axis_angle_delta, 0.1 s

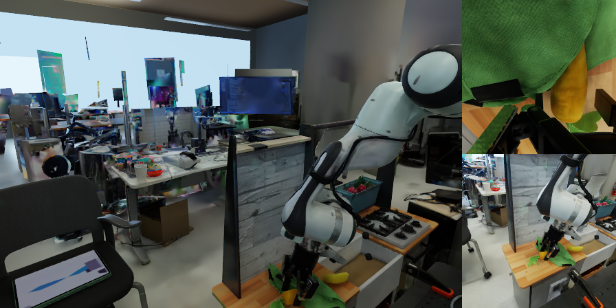R 567 93 25, 6 31 -95, -98 21 1, 56. Camera 115 603 636, 81 -53 -25, -54 -84 0

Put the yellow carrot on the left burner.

position: 0.2 0.4 -0.7; rotation: -0.78 0.00 0.62 0.4; gripper: 5.6
